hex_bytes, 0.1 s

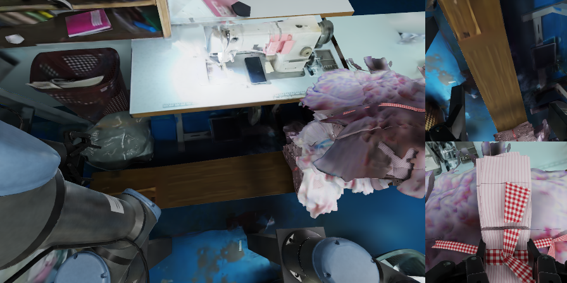R 639 439 313, 10 86 49, 98 -1 -19, 42. L -322 591 173, 33 93 16, 12 -21 97, 87. Camera 792, 3 92 38, 100 -3 0

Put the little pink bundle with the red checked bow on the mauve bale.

7E680282F800800800FC3800800800800800800008
